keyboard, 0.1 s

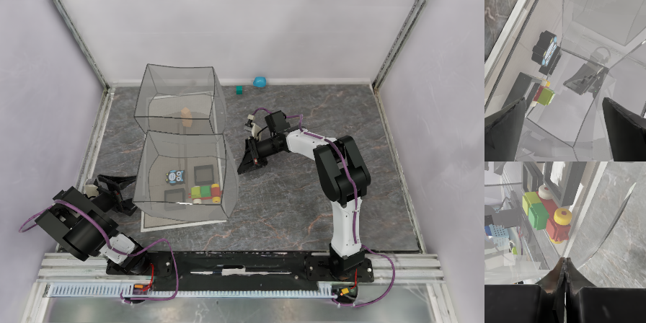R -18 895 471, -87 49 -11, 44 85 29, 0. L -348 884 399, 52 37 77, -4 -89 45, 78. Camera 966, -1 87 49, 100 1 0

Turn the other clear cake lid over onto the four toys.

R> d5 r1 s3 e1 L> a6 r4 s3 k1 q1
